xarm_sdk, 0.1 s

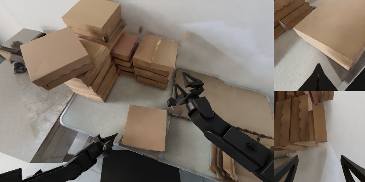R 522 -163 260, 95 31 0, 4 -13 99, 78. L 334 133 57, 65 -63 -43, -76 -52 -38, 0. Base. Camera 218 25 692, 50 0 -86, 0 -100 0
right.set_servo_cartesian([522.0, -162.6, 259.6, 90.2, -7.7, 107.9])
right.set_gripper_position(664)
left.set_servo_cartesian([333.7, 132.6, 57.0, -138.1, -55.0, -92.0])
left.set_gripper_position(0)
base.move(0.0, 0.0, 0.0)

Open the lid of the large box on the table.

right.set_servo_cartesian([513.0, -169.3, 263.0, 89.7, -10.0, 108.0])
right.set_gripper_position(679)
left.set_servo_cartesian([333.8, 132.4, 56.9, -138.2, -55.0, -91.9])
